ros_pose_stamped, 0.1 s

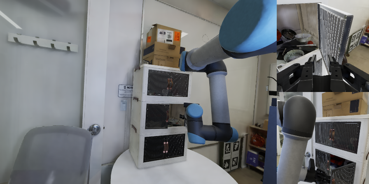R 560 -181 427, 71 -60 -38, -64 -77 0, 26. Camera -68 461 628, 94 -35 -3, -35 -94 6
pose: {position: {x: 0.5596, y: -0.1806, z: 0.4275}, orientation: {x: 0.780, y: -0.283, z: 0.524, w: 0.193}}
gripper: {position: 0.0257}

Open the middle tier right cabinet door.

pose: {position: {x: 0.5505, y: -0.2038, z: 0.4255}, orientation: {x: 0.775, y: -0.298, z: 0.520, w: 0.202}}
